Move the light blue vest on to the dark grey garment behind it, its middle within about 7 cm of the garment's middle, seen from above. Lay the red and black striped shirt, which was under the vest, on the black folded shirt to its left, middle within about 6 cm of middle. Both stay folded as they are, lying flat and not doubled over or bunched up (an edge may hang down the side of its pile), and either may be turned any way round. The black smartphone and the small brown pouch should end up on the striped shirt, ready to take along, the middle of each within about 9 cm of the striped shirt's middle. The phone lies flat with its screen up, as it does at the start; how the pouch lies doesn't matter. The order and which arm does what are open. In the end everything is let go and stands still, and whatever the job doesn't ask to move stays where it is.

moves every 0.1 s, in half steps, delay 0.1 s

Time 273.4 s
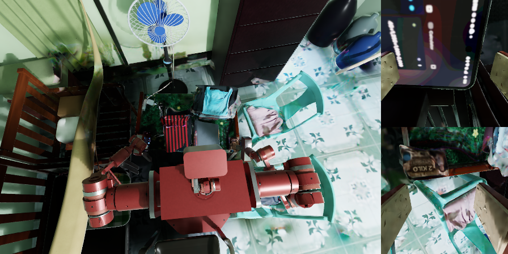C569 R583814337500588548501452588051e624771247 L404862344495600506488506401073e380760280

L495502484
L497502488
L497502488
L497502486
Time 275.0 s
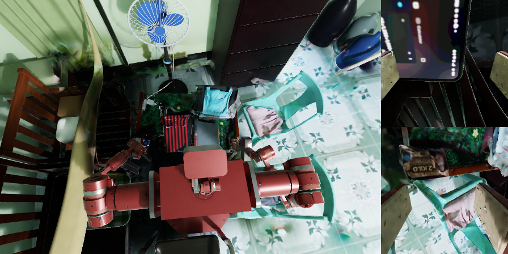C569 R583814337500588548501452588051e624771247 L402860338494600505488504401074e376760274

hold
L502504498514500497500
L504506498529502494500
L503508492533502495500
L503508492533502495500
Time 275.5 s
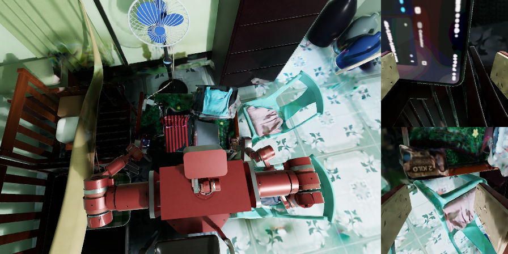C569 R583814337500588548501452588051e624771247 L403861338497598521488521403074e373761265

L502508494533502495494
L504508494533502495494
L504508494533502495492
L504508494533502495493
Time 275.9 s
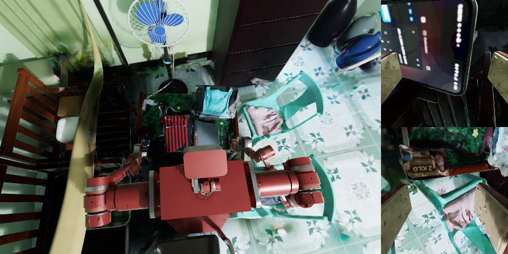C569 R583814337500588548501452588051e624771247 L404862338502590543489543410067e372762252

L504506494518502497500
L506504495516502497493
L504502502525502494494
L506508495520502496500
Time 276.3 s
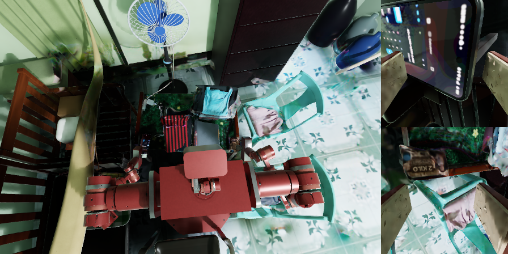C569 R583814337500588548501452588051e624771247 L405862339505579561490561421059e380765239

L508506497518502497493
L506504498518500497493
L508506497518500497500
L508504499514500497500
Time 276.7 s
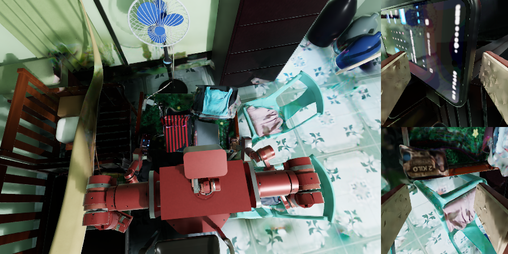C569 R583814337500588548501452588051e624771247 L405863339507570571490572431054e397769230

L510504499512500495494
L506502502516500495494
L510502503518500495500
L508502505516500495500
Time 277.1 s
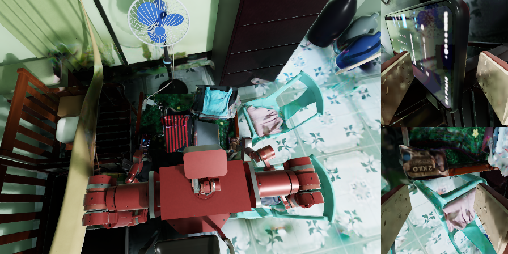C569 R583814337500588548501452588051e624771247 L406864338509561578491579439049e414772229

L506502504516500495493
L502500504516500495493
L504500504516498495500
L502500506518498495500
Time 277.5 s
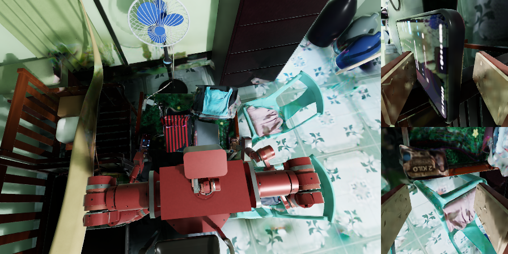C569 R583814337500588548501452588051e624771247 L407865339511551585492586449044e420773234

L502500504510500497500
hold
hold
hold
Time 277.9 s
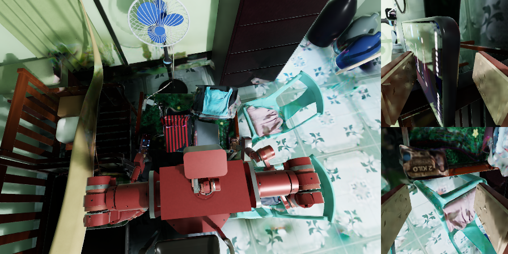C569 R583814337500588548501452588051e624771247 L408865339512548587494588453044e420774236

hold
L500494500500500500493
L496490500500500500493
L498494498500500500461
L500498500500500500462
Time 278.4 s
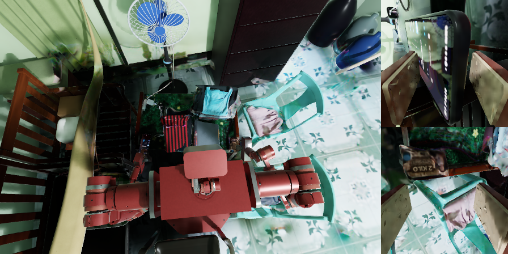C569 R583814337500588548501452588051e624771247 L407864339511547587494588453021e420774235

L500500500500500500480
L500502500500500500480
L500500500500500500480
L502488502
L504480502
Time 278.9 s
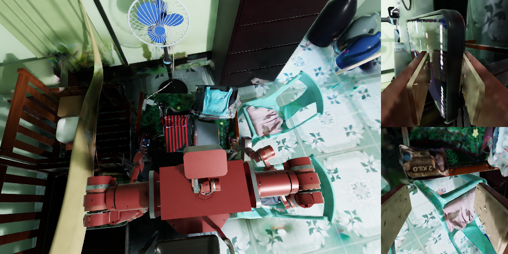C569 R583814337500588548501452588051e624771247 L407862340511547587494588453021e421773234

L504476500
L504476500
L502488500500500500482
L502498498500500500483
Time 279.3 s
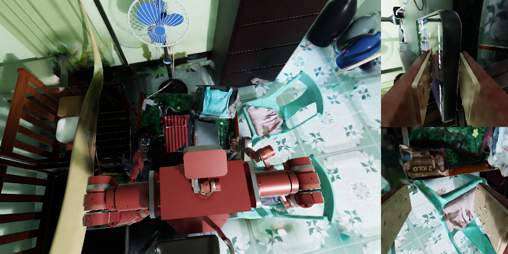C569 R583814337500588548501452588051e624771247 L407858340511547588495588453018e421773231

L500500500500500500484
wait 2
L500496500e498500498
L496486504498502502490e493498489
L489472507e488496481
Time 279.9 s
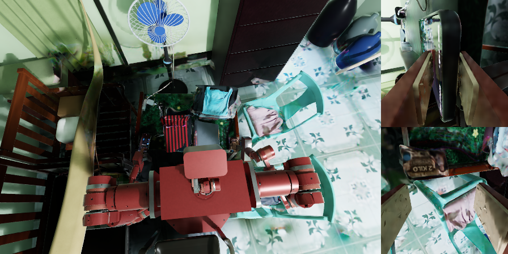C569 R583814337500588548501452588051e624771247 L408857340511547587495588453017e421772230

L487456511498504504490e482494474
L489442513500504504485e479490468
L493430515502502506487e477488464
L501420516502500504489e477486462
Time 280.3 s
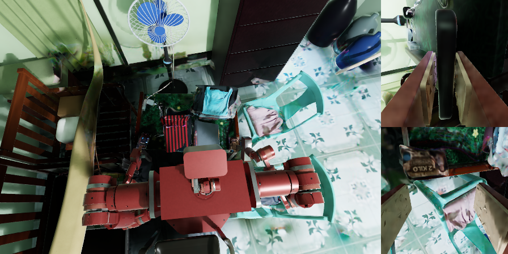C569 R583814337500588548501452588051e624771247 L405847343512548587492588452011e417771225

L509410517506500502491e475484462
L517406515508500503491e477484464
L521408512508498499491e481484468
L523418508510500501491e482486472
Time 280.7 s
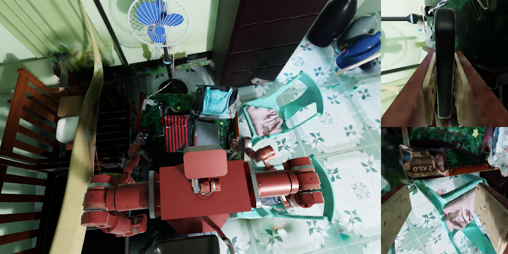C569 R583814337500588548501452588051e624771247 L408827347510545589493589456010e413768217

L520436506510500499491e486488479
L512462501e491494487
L504486500e496498496
hold
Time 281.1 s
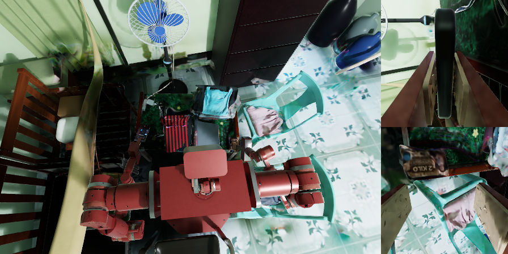C569 R583814337500588548501452588051e624771247 L411816348510540591494592461010e410766213

hold
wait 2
L508500503e504500502
L527504510500496498491e509504509
L553508520498494496491e511508517
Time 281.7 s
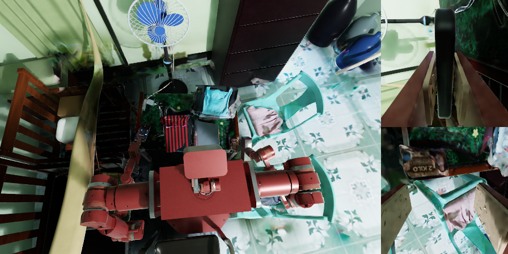C569 R583814337500588548501452588051e624771247 L413817348509540591493592461010e411766215

L578510526497492492491e514510527
L596508528496494496491e521512532
L608508523496494498491e523512536
L613508515494492496491e525512538
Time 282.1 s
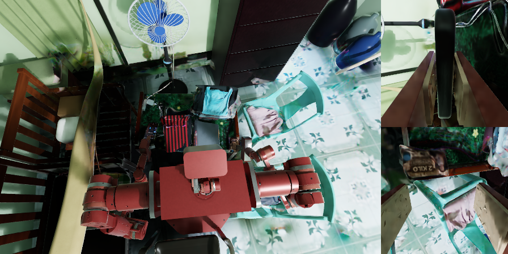C569 R583814337500588548501452588051e624771247 L429819353507542590499591458010e414768219

L614502509494494500491e527510538
L608500501494494502491e527508538
L597496492494496502491e525506534
L579494488496498504491e522504528
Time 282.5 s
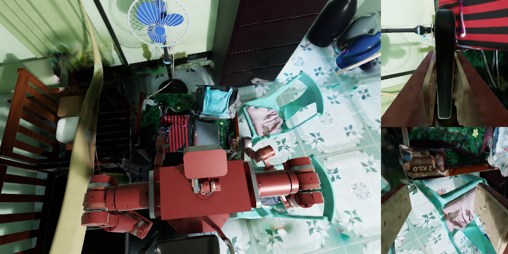C569 R583814337500588548501452588051e624771247 L455819354502547588502588453010e419770227

L559494491498498504491e516504521
L535496495e511502515
L512498497e504500504
hold
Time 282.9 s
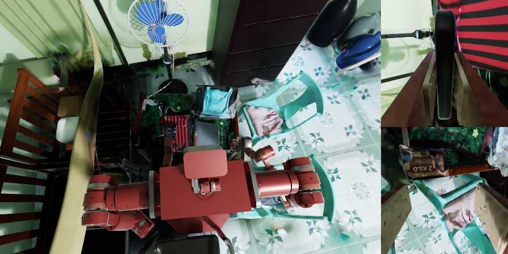C569 R583814337500588548501452588051e624771247 L463819352500548588500588452010e422770231

hold
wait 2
L502510496
L505522490500498498491
L505526488500498496491
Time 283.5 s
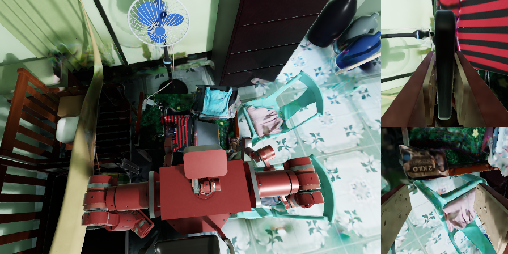C569 R583814337500588548501452588051e624771247 L464820351500547588502588453010e421771231

L503524490500500496491
L501526492500500496491e475506516
L500518496e477506516
L498518496500500500514
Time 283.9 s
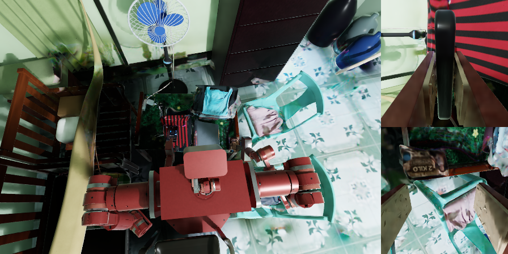C569 R583814337500588548501452588051e624771247 L464825349501548588505588452010e419771233

L501524492500500500507
L500516494
L498516494500500500504
L499524492
